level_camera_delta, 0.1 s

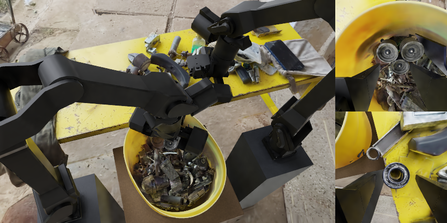R 122 550 437, -17 98 -4, -6 3 100, 74. L 5 565 284, 1 98 19, 92 7 -38, 54. Camera 592, 1 84 55, 100 -1 0

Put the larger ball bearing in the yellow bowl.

R496518500500501500499 L500445501501499499499
